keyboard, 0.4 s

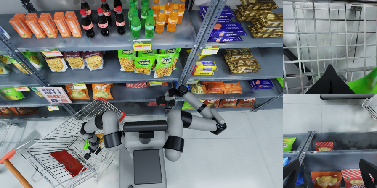R 184 1059 500, -3 100 -1, -100 -3 -4, 89. L -408 1441 223, -29 95 -16, -80 -14 59, 0. Camera 1043, 1 87 49, 100 -1 0

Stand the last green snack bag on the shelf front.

L> d37 w12 i3 e4 l8
